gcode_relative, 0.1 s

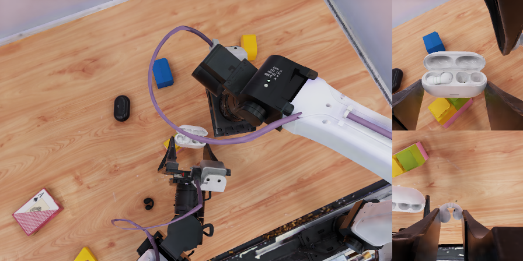R 296 -128 136, 28 6 -96, -18 -98 -12, 26. L 296 -51 108, 89 -45 1, -43 -86 -26, 68. Camera 157 -6 755, 24 -10 -96, -39 -92 0

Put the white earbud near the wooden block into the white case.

T1 G91 G1 X-1.1 Y8.8 Z4.6 A1.5 B-1.0 C-1.9 S21.6
T2 G91 G1 X0.0 Y0.0 Z0.0 A0.0 B0.0 C0.0 S55.3
